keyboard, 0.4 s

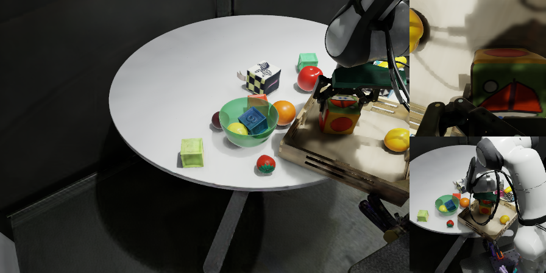R 324 511 572, 2 100 1, -98 1 21, 88. Camera 561, -5 71 70, 100 8 0

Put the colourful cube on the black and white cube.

-
